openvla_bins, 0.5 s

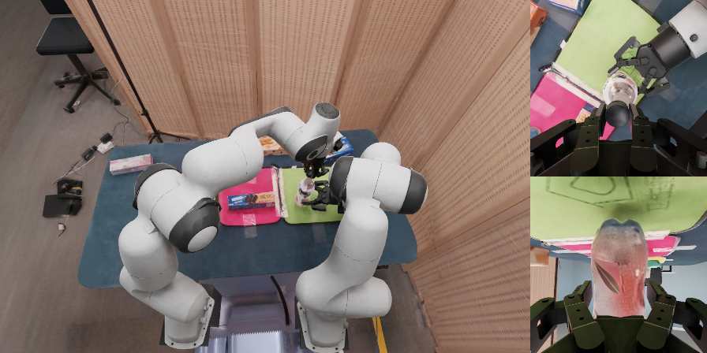R 175 79 1218, -93 -1 36, -19 85 -49, 61. L 169 -18 1060, -1 50 87, 64 67 -38, 26. Camera 1183, 0 -50 -86

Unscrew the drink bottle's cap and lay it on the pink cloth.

128 128 128 130 128 128 65 128 128 128 128 128 128 1
